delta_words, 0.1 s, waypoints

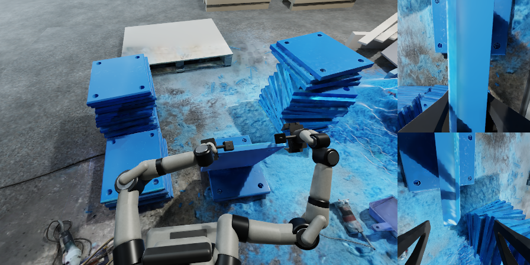R 392 705 512, -20 85 49, -10 -51 85, 84. L 50 774 484, 21 90 37, 13 35 -93, 31. Camera 1318, -2 78 62, 100 2 0

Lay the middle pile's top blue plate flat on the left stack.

R left 4 up 6 away 12 tipnear 1 ccw 1 tipleft 1 open 2 L right 2 up 6 away 4 tipaway 1 close 31
